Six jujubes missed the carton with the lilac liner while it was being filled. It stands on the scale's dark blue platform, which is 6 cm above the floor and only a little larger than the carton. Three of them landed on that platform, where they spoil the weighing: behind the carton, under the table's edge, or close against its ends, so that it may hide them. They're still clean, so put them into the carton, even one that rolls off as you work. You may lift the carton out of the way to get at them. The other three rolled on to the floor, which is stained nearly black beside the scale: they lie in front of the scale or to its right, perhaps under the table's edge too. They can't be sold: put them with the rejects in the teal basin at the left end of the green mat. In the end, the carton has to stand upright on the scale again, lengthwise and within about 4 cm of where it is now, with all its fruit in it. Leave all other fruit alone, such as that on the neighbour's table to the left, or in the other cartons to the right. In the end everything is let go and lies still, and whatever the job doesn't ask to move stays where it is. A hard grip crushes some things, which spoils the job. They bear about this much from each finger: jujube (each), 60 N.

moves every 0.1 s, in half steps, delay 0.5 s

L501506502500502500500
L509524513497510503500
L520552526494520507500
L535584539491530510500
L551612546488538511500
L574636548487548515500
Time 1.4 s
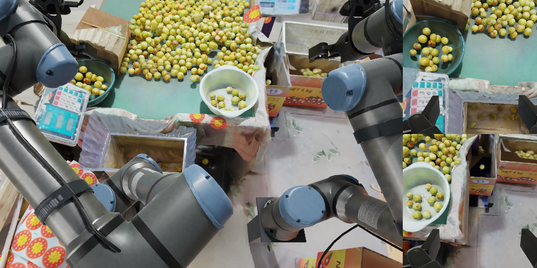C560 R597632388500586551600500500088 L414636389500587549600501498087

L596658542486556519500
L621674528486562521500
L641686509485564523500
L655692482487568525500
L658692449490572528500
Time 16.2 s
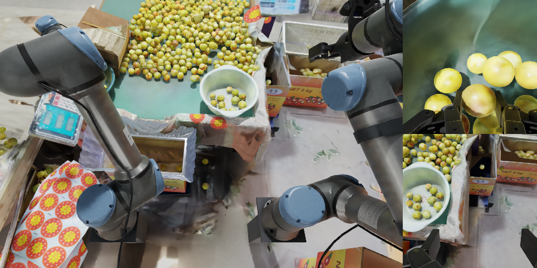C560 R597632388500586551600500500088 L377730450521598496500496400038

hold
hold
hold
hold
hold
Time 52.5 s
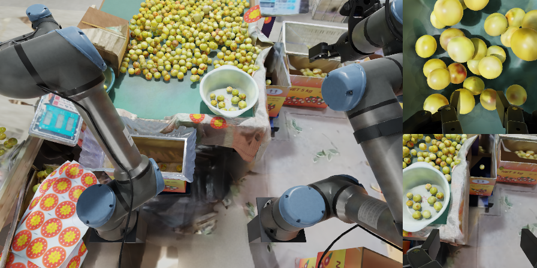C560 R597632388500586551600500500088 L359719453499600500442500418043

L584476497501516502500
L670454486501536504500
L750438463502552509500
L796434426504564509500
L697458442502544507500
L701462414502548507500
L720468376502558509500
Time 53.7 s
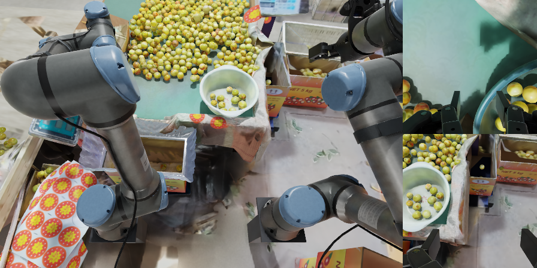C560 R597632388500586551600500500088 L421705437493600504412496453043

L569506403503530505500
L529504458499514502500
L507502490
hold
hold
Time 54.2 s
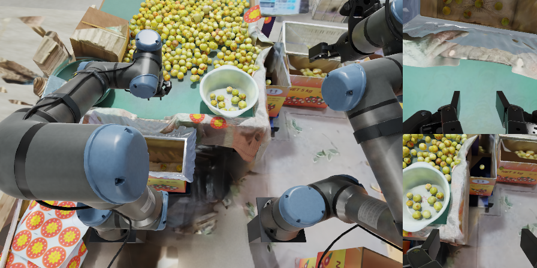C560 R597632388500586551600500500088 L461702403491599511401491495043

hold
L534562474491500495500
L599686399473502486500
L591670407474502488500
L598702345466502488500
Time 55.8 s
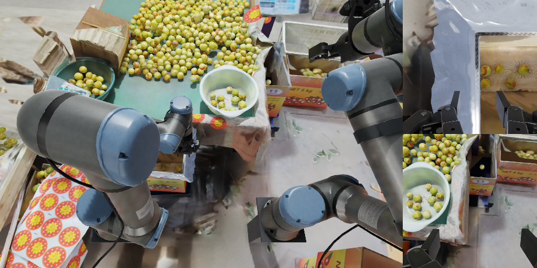C560 R597632388500586551600500500088 L488746362500599488400500506043

L500528500500500500492
L499532498500500500492
L499534498
L499534498
L500534500
L500534500
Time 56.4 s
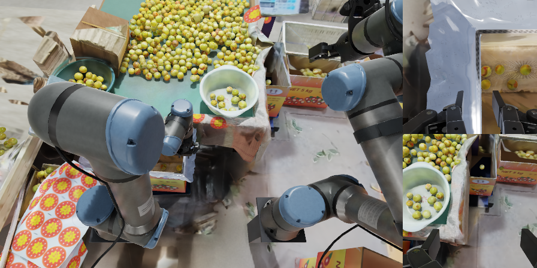C560 R597632388500586551600500500088 L488750362499599488400500507030

L501528498
L499516498500500500473
L501506498500500500473
L501502498500500500476
L501502498500500500492
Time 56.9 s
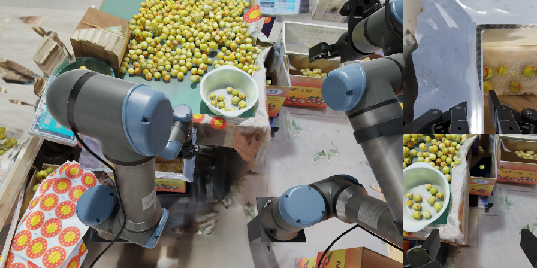C560 R597632388500586551600500500088 L488758362499599488400500506026

L501500498500500500494
L500500500500500500494
L500500500500500500494
hold
L500500500
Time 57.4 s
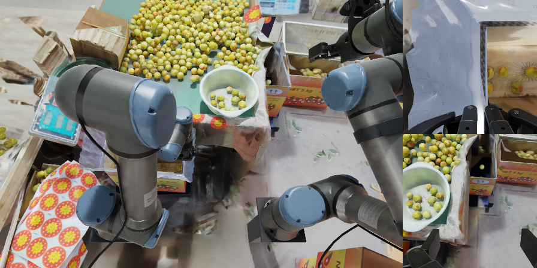C560 R597632388500586551600500500088 L488760362499599488400500506006

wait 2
L498488499498500506494
L498476499499500510494
L500466500502500509494
L499466502
L501464502
L499466502
L501466502
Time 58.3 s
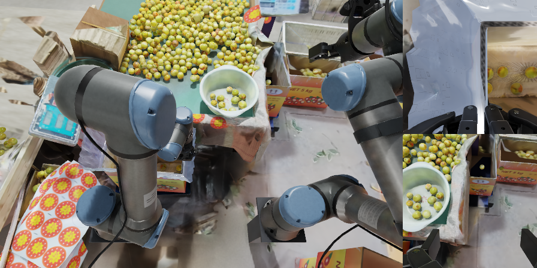C560 R597632388500586551600500500088 L488759362498599488400498506006

L499466502
L499464502
L499474502
L499486502
L499496502
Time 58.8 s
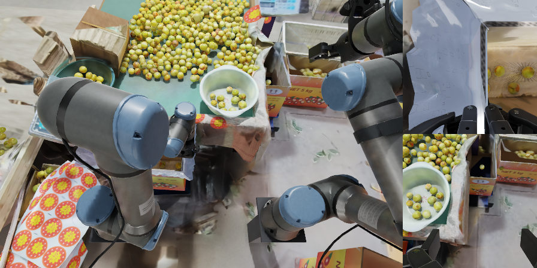C560 R597632388500586551600500500088 L488752362495599488400496506006

hold
hold
hold
hold
hold
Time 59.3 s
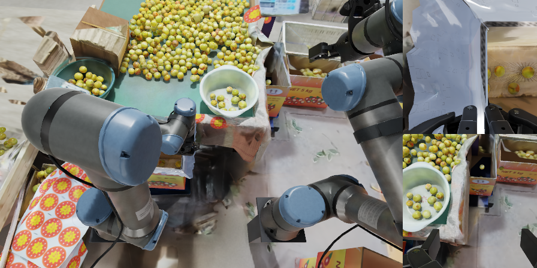C560 R597632388500586551600500500088 L488746362495599488400496506006

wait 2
L525496501
L584486497
L658476478
L704468450
L699470428
L644478433
L569492461
L516500488
hold
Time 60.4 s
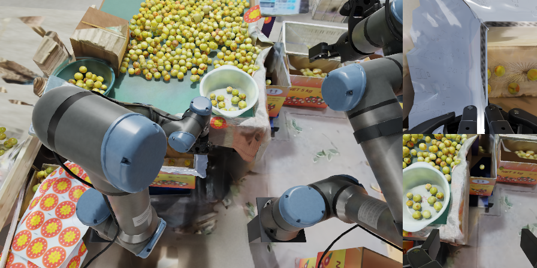C560 R597632388500586551600500500088 L506743360495599489400496506006

hold
hold
hold
hold
L512502503
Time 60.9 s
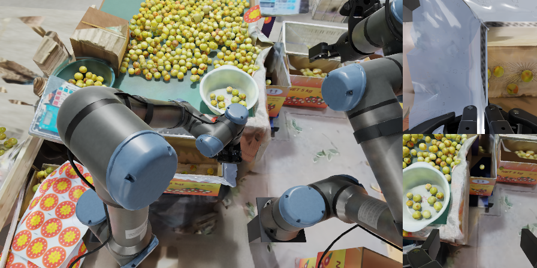C560 R597632388500586551600500500088 L529739351495599489400496506006

L543508510
L590518521
L635532524
L667548518
L690564504
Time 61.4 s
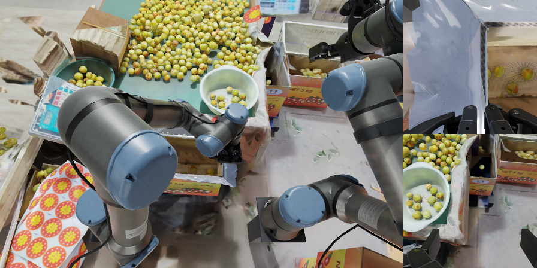C560 R597632388500586551600500500088 L529739351495599489400496506006

L697580487
L692590469
L673594456
L646588448
L610574450498502499494
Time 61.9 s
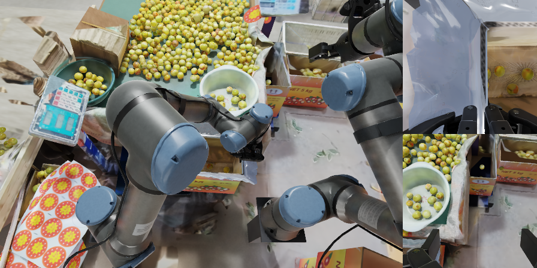C560 R597632388500586551600500500088 L555746355495599489400496506006

L569550463
L530522482
L508506494
hold
hold
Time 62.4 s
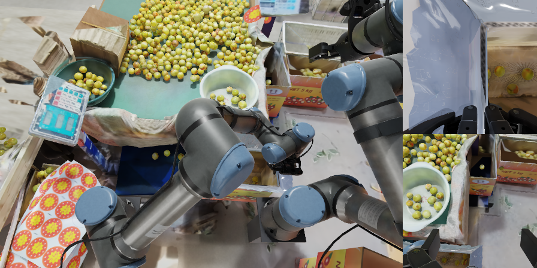C560 R597632388500586551600500500088 L595766348495599489400496506006

hold
L501512498
L501524498
L500532500
L500526500
L500514500500500500524
L502504501500500500524
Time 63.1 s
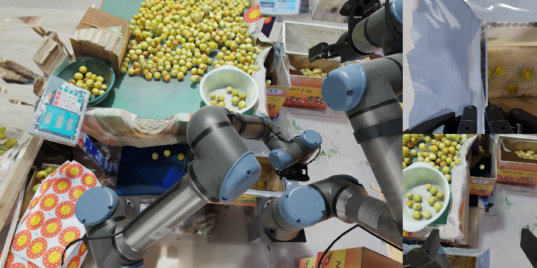C560 R597632388500586551600500500088 L601770345495599488400496507006

L502500501500500500524
L500500500500500500513
hold
hold
hold
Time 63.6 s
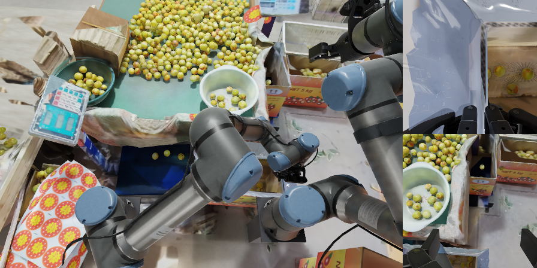C560 R597632388500586551600500500088 L601775345495599488400496507012

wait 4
L500488500500500500530
L500476500500500500530
L500466500500500500529
L502464501500500500516
L500470500
L502470501
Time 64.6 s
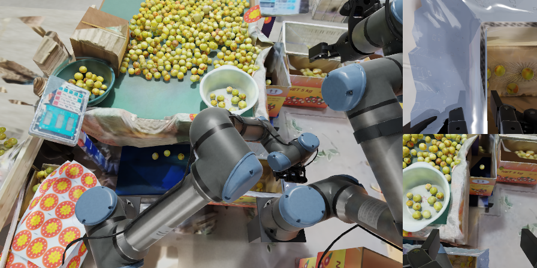C560 R597632388500586551600500500088 L601775345495599488400496507031

L502468501
L502464501
L502462501
L502470501
L502482501
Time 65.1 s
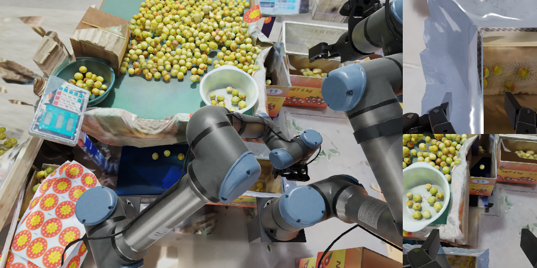C560 R597632388500586551600500500088 L601769345495599488400496507061

L502492501
L502496501
L502496501
hold
hold
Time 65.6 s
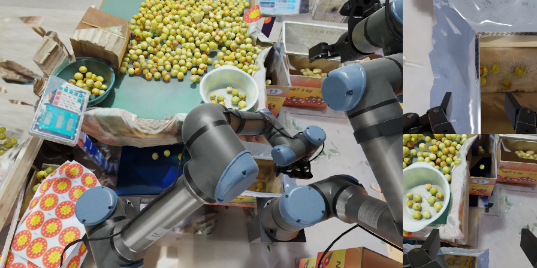C560 R597632388500586551600500500088 L601763345495599488400496507061

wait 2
L495500505504500501500
L476502518510498501500
L452504538518496501500
L423504557527494501500
L398500573535492502500
L376492577541490501500
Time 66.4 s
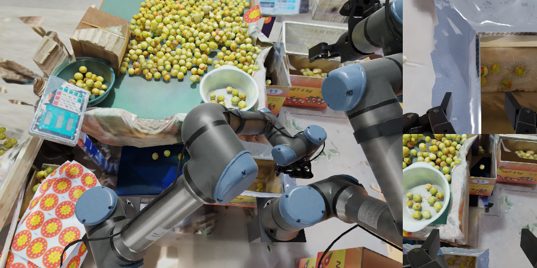C560 R597632388500586551600500500088 L601762345495599488400496507061

L359480578546486500500
L344470574548484501500
L334458565548482501500
L331450554545482502500
L335444540543482502500
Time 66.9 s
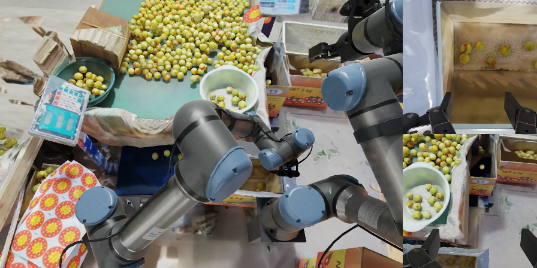C560 R597632388500586551600500500088 L586762355494600507400494502061

L347444527539484503500
L367448516532484503500
L398456508524488503500
L434472504516492501500
L470488502508496500500
